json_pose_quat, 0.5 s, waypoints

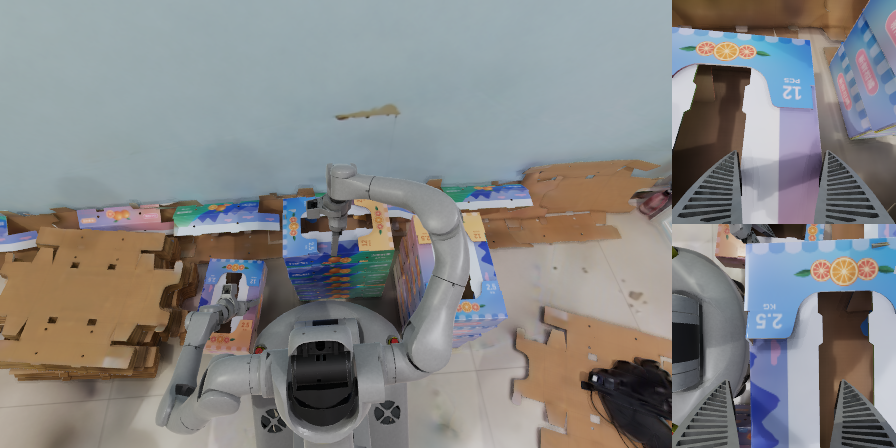R 478 -48 587, -5 8 -100, 100 -1 -5, 119. L 409 337 196, 46 -17 -87, -13 -98 12, 94. Camera -142 -30 1746, 50 -2 -86, -7 -100 -1
{"right": {"position": [0.478, -0.048, 0.587], "rotation": [0.046, -0.712, -0.701, -0.012], "gripper": 0.119}, "left": {"position": [0.409, 0.337, 0.196], "rotation": [0.074, 0.966, -0.048, 0.241], "gripper": 0.094}}

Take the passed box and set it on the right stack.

{"right": {"position": [0.480, -0.048, 0.625], "rotation": [0.037, -0.711, -0.701, -0.028], "gripper": 0.120}, "left": {"position": [0.407, 0.338, 0.232], "rotation": [0.074, 0.967, -0.048, 0.239], "gripper": 0.087}}
